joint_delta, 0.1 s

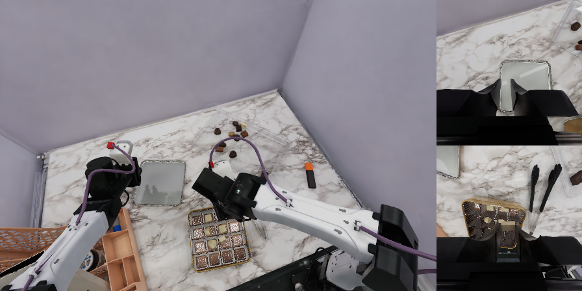R joints 42 98 77 -54 13 39, 270 -88 112, 34 1 -94, 0 -100 -1, 32. L joints -14 113 72 9 6 4, 516 169 96, 80 -29 -53, -35 -94 0, 26. Camera 125 -10 756, 50 -17 -85, -34 -94 -1

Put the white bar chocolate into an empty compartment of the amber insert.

R583453468457551644468 L500500500500500500501
